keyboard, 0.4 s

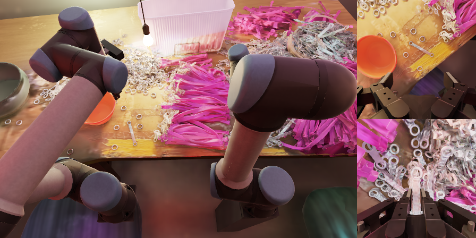R 331 851 625, 42 91 -7, 86 -36 37, 13. L -266 626 496, 0 100 -1, 76 -1 -65, 85. Camera 942, -2 86 51, 100 2 0

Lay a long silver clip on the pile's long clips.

R> a1 r4 s1 x13
